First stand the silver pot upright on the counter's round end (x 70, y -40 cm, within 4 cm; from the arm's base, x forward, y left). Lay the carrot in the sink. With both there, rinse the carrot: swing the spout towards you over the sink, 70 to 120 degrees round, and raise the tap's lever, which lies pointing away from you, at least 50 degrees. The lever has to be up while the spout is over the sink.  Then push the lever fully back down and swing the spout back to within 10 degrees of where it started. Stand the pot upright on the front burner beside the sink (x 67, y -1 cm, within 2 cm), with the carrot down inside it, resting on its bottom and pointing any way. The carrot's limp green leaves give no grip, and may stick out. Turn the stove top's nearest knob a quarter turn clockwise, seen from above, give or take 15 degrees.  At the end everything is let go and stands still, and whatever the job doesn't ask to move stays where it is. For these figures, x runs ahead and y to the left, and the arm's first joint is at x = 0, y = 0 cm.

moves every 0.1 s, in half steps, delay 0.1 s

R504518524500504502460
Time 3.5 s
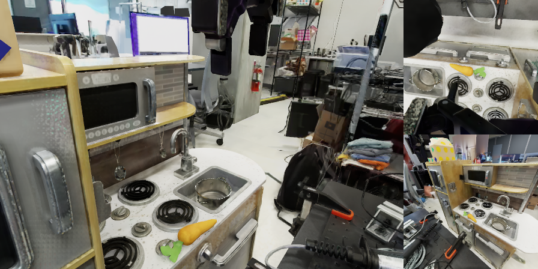C522 R512509325508598517443518420084e614408274

R506536548500508504460
R511552570500510504460
R509546564500510504460
R509548568500510502465
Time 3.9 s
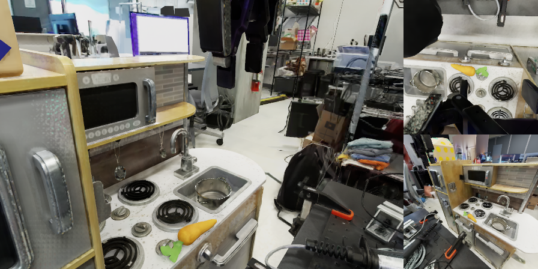C522 R513513329507599516440517422059e613408276

R509548572502508504473
R509554582502510504482
R509542566502508504491
R509546568502508504500
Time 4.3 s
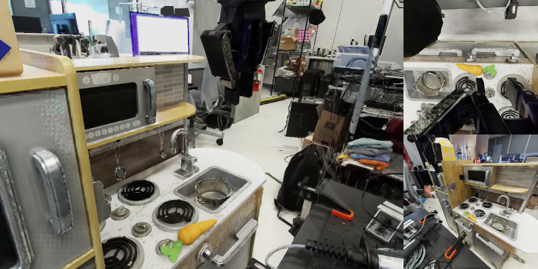C522 R514520338506599515436515425028e609407280

R509548570502508504500
R511552580502510504500
R509542566502508502500
R509546568502508504500
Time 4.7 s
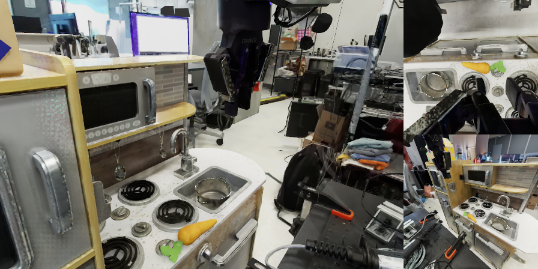C522 R516527347505599514432513428028e604408285

R507548572502508504500
R507552582502510504500
R507542566502508502500
R505544570502510502500
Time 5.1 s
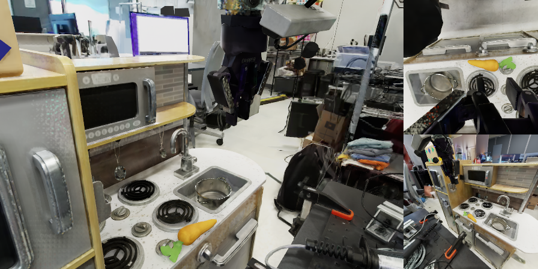C522 R518535356503599514429512431028e600408291

R501546576502510504500
R501550586502512504500
R499540572502510504500
R499544574502512504500
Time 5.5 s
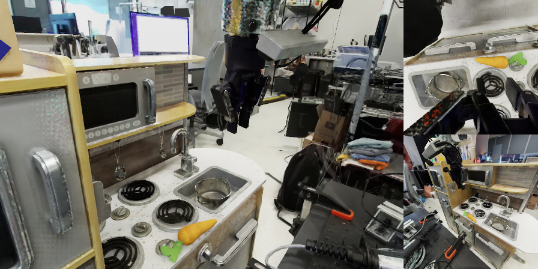C522 R519541365502599513426510434028e596410298

R499548578502512504500
R501554588502512504500
R501542574502510502500
R501546576500512502500
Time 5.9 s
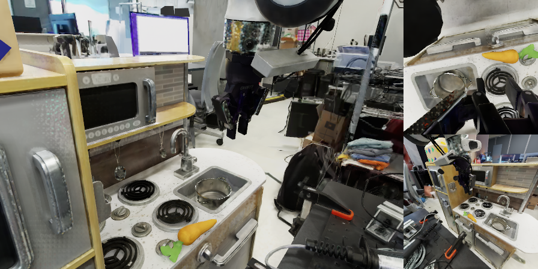C522 R521548374501599513422508438028e592413305

R499548580500512504500
R501554588502512504500
R501544574502510504500
R501548576502510504500
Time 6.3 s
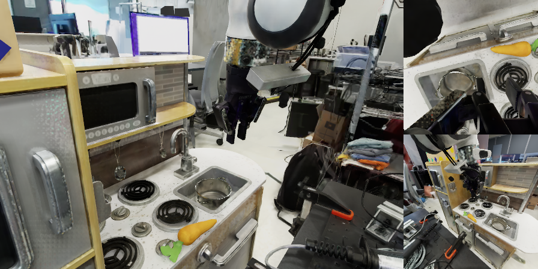C522 R522555383500599512419507442028e588416313

R501550580500510504500
R503554588500510504500
R501544574500508502500
R501548578500508504500
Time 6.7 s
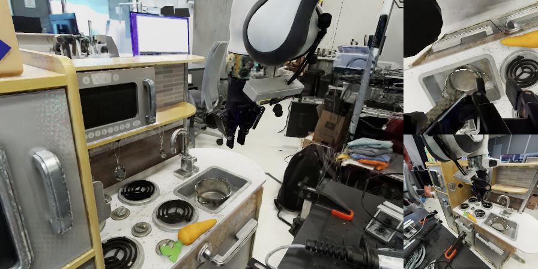C522 R524562392499599511415505447028e585421321

R499552580500508504500
R501556588500510506500
R499546574500508504500
R501550576500508506500
